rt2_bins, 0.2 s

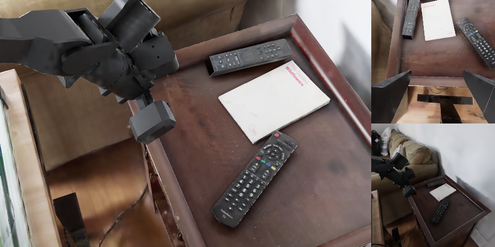R 344 92 386, 51 9 -85, 5 -100 -7, 86. Camera 236 -339 1013, 18 50 -85, 94 -34 0

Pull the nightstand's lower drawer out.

0 87 142 67 121 154 129 0
